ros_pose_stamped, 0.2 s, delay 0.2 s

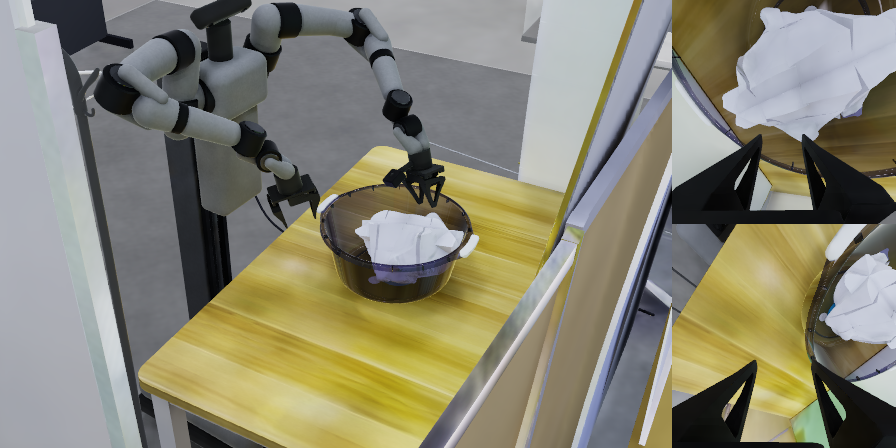R 299 -122 221, 14 16 -98, 64 74 21, 66. L 482 164 181, 29 -10 -95, -90 32 -30, 48. Camera 1215 -1346 1250, -46 69 -56, 83 55 0
right_pose: {position: {x: 0.2985, y: -0.1222, z: 0.2208}, orientation: {x: 0.345, y: 0.933, z: 0.100, w: 0.038}}
right_gripper: {position: 0.0660}
left_pose: {position: {x: 0.4823, y: 0.1637, z: 0.1813}, orientation: {x: -0.568, y: 0.809, z: -0.123, w: 0.090}}
left_gripper: {position: 0.0485}

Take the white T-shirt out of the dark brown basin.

right_pose: {position: {x: 0.2985, y: -0.1221, z: 0.2208}, orientation: {x: 0.345, y: 0.933, z: 0.100, w: 0.039}}
right_gripper: {position: 0.0671}
left_pose: {position: {x: 0.4867, y: 0.1624, z: 0.1609}, orientation: {x: -0.569, y: 0.808, z: -0.123, w: 0.091}}
left_gripper: {position: 0.0493}
